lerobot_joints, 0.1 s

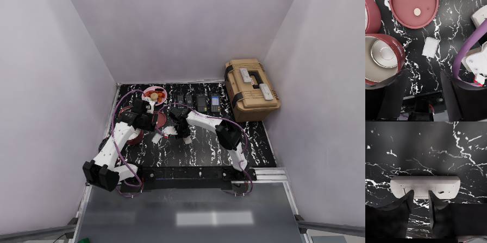R joints 52 120 95 -58 -11 -60, 251 21 40, -8 19 -98, 92 40 0, 25. L joints -19 68 67 -60 -2 -2, 240 227 181, 48 -12 -87, -26 -96 -1, 60. Camera -179 32 952, 50 0 -86, -1 -100 0
{"right_j1.pos": 52.4, "right_j2.pos": 119.6, "right_j3.pos": 94.6, "right_j4.pos": -58.1, "right_j5.pos": -11.2, "right_j6.pos": -60.3, "right_grip.pos": 27, "left_j1.pos": -19.1, "left_j2.pos": 68.1, "left_j3.pos": 67.2, "left_j4.pos": -60.0, "left_j5.pos": -2.3, "left_j6.pos": -2.3, "left_grip.pos": 65}

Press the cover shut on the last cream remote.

{"right_j1.pos": 52.4, "right_j2.pos": 120.4, "right_j3.pos": 92.2, "right_j4.pos": -58.1, "right_j5.pos": -11.3, "right_j6.pos": -60.4, "right_grip.pos": 26, "left_j1.pos": -19.1, "left_j2.pos": 68.1, "left_j3.pos": 67.2, "left_j4.pos": -60.0, "left_j5.pos": -2.3, "left_j6.pos": -2.3, "left_grip.pos": 65}
